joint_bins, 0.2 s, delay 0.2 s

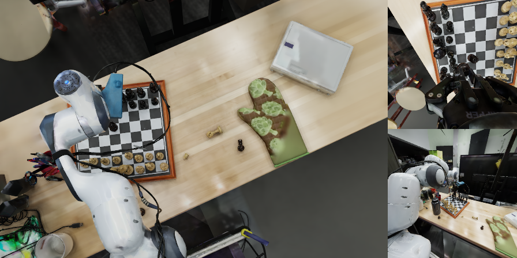R joints 11 27 -13 -82 5 108 -66, 691 4 152, -2 -3 -100, -90 44 0, 19. Camera 337 -167 1413, 13 -6 -99, -43 -90 0

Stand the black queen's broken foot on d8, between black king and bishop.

121 146 130 159 130 115 125 1
